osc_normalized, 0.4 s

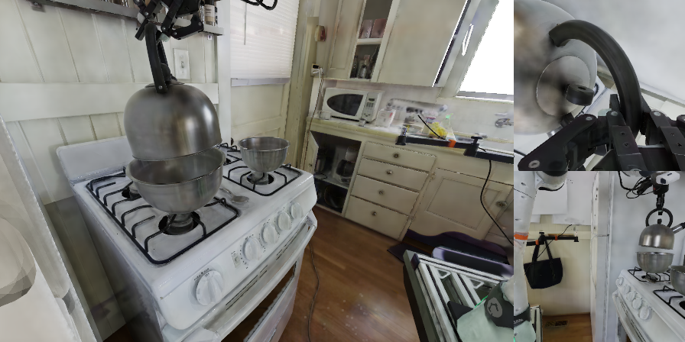R 754 53 381, 53 33 -78, 65 44 62, 18. Camera 401 392 331, 32 -84 -43, -93 -37 4

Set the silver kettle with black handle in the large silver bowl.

[0.009, 0.012, -0.092, 0.000, 0.000, 0.000, 1.00]
